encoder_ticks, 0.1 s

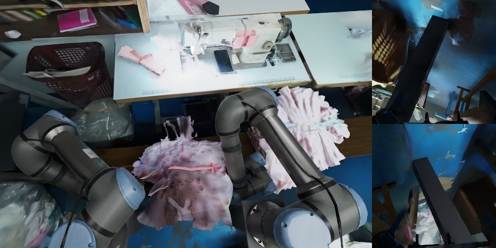R joints -72 -188 -132 38 143 104, 150 -153 -275, -37 72 -58, -91 -15 39, 88. L joints -40 -194 -113 -194 -68 137, 126 79 -281, -19 -79 -58, 93 4 -36, 87. Camera 95 22 792, 38 -4 -92, -4 -100 3
1234,-95,550,2482,3677,3226,88,1589,-162,767,-164,1270,3603,87

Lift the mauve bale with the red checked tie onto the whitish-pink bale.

1228,-101,553,2489,3674,3209,88,1604,-169,760,-145,1264,3619,87
